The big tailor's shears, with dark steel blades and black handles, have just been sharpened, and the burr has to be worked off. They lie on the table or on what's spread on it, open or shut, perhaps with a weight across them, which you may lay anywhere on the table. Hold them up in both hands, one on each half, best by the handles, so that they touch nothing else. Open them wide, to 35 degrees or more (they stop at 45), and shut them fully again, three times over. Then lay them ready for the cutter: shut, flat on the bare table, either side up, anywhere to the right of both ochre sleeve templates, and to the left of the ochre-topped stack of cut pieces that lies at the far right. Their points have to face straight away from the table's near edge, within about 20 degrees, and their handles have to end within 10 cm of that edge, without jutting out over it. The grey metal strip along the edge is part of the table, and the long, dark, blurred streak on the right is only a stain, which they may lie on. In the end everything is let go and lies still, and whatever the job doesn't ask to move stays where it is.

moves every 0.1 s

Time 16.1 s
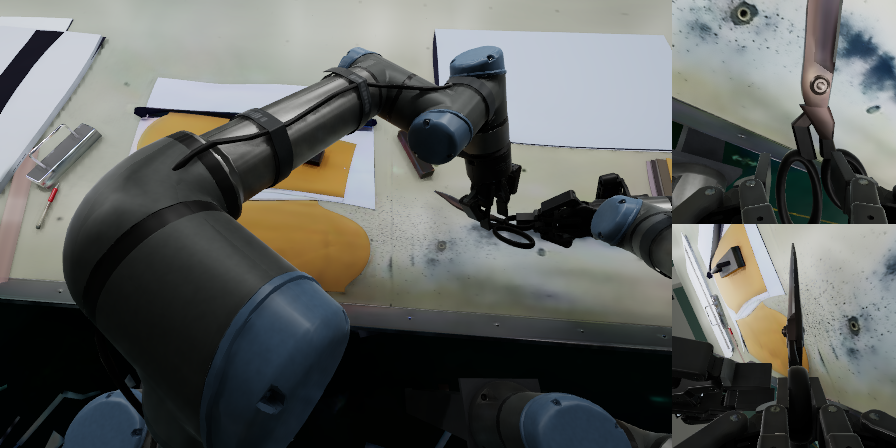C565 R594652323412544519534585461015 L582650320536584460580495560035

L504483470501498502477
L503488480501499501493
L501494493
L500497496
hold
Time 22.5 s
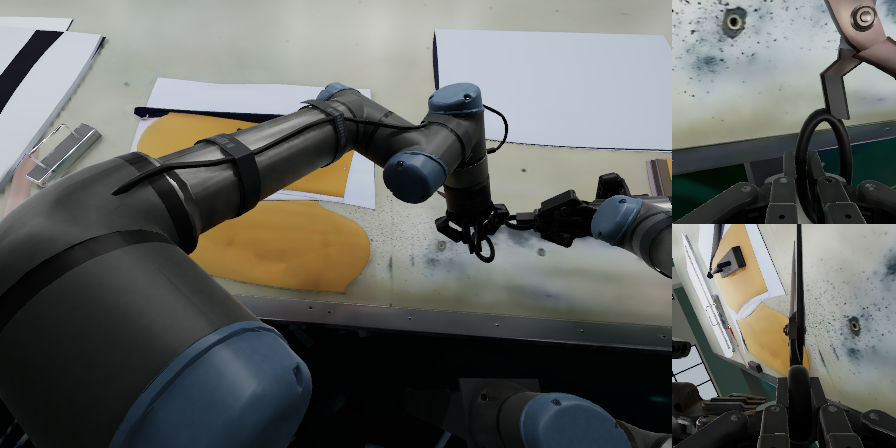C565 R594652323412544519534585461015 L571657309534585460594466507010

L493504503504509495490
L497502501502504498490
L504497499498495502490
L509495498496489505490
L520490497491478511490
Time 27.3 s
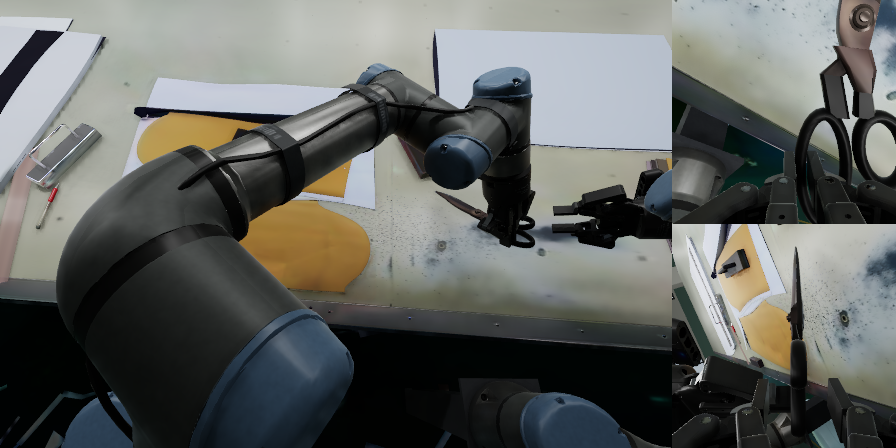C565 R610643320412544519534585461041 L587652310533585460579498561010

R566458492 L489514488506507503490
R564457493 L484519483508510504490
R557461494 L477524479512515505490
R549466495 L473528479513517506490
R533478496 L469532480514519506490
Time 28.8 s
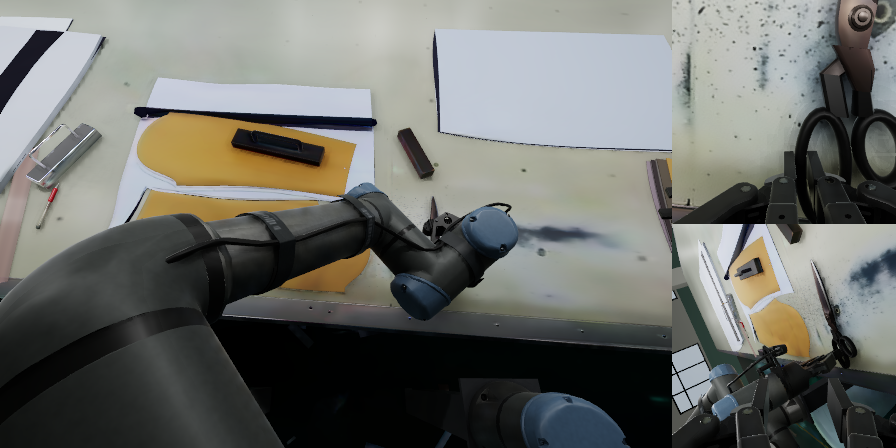C565 R640623317412544519534585461041 L555688298497600503600503504010

L499504498
L499501498
L499501499
L499501499
L499501499
L499501499
L499501499
L499501499
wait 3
L500500500500500500514
L500499500500500500510
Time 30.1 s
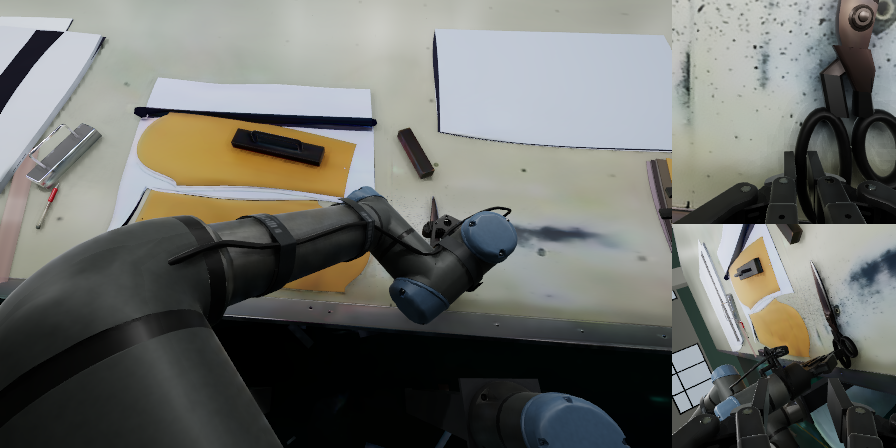C565 R640623317412544519534585461041 L554688298497600503600503503015

L500495500500500500510
L500490500
L501476501
L502464503
L503450511
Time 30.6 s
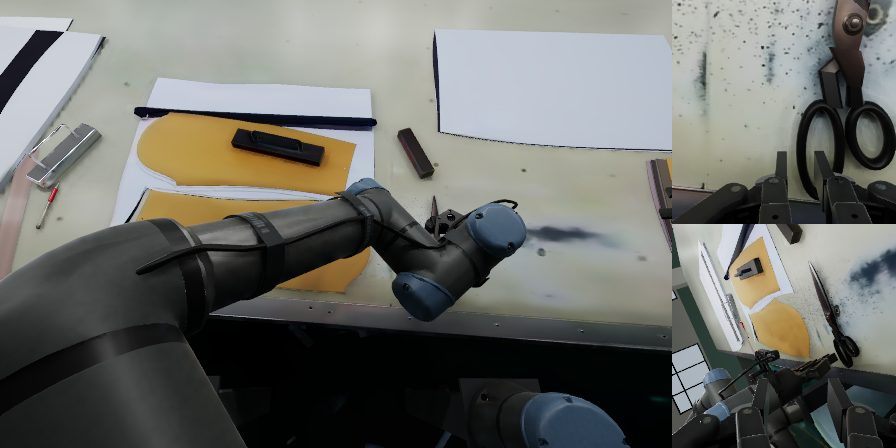C565 R640623317412544519534585461041 L554680298496600503600503503020

L503444519
L504441530500499499540
L504443534500499499540
L504452532501500499540
L503459527501500499535
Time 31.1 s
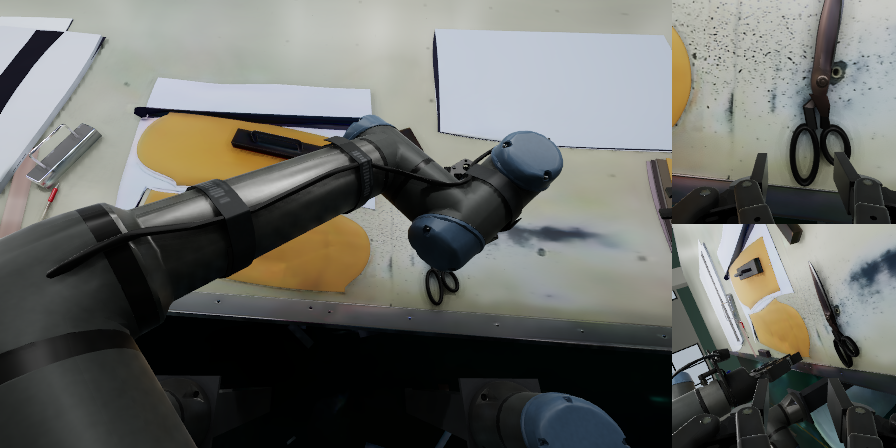C565 R640623317412544519534585461041 L555658310497600503600503504053

L501473518501500499523
L501480513500499499511
L501490506
L501493504
L500498502
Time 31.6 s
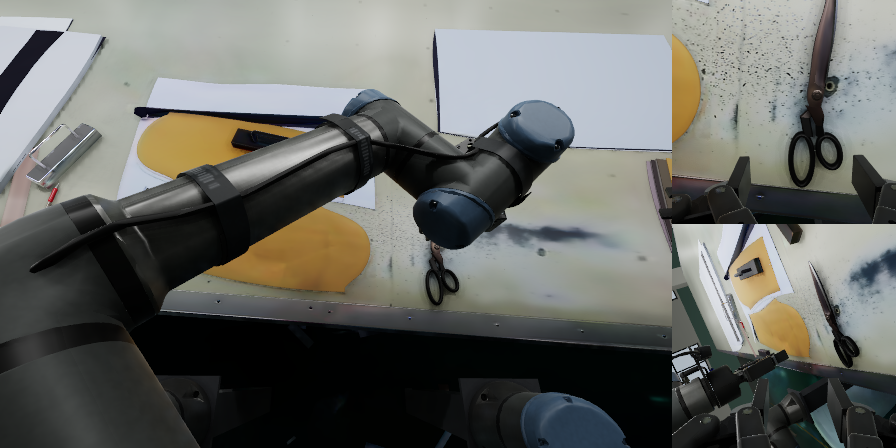C565 R640623317412544519534585461041 L556652314497600503600503504070

L500498501
L501498501
L501498501
L501498501
L501498501
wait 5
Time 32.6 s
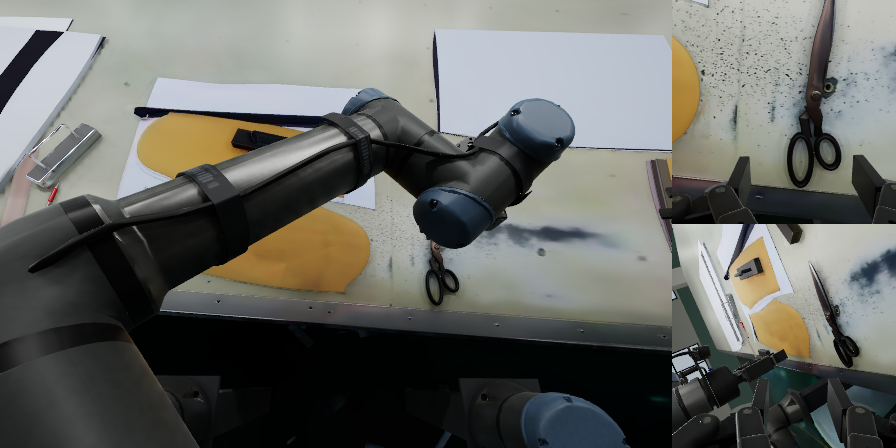C565 R640623317412544519534585461041 L556651314498600503600502504070

hold
hold
hold
hold
hold
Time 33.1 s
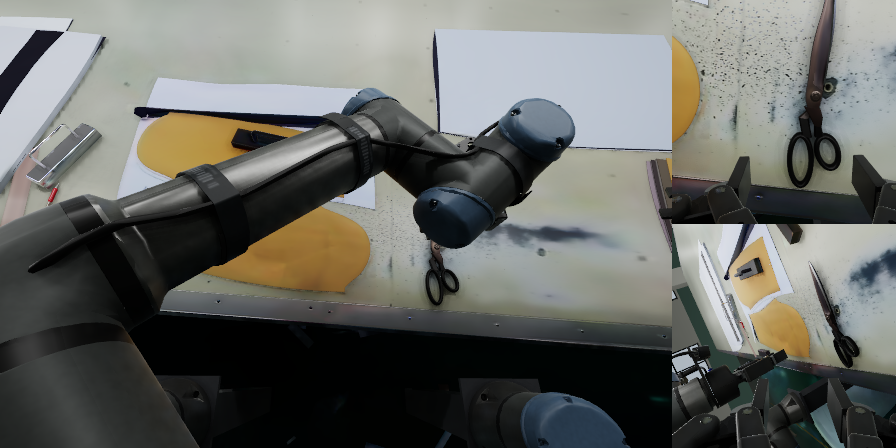C565 R640623317412544519534585461041 L556651314498600503600502504070

hold
hold
hold
hold
hold
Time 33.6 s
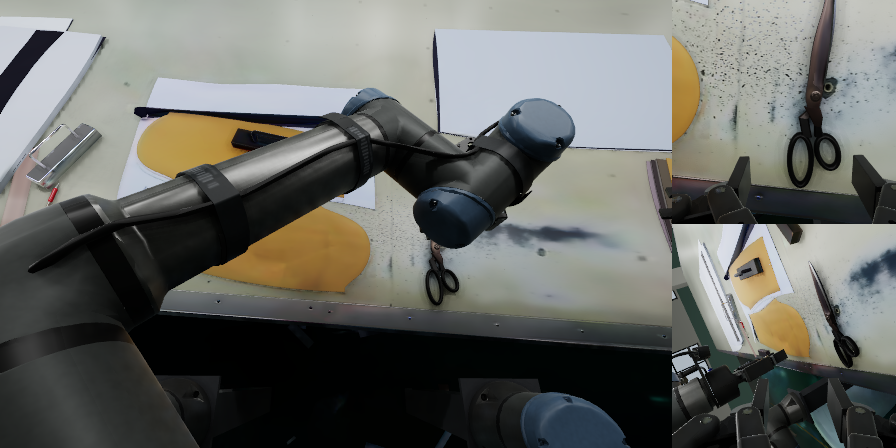C565 R640623317412544519534585461041 L556651314498600503600502504070

done
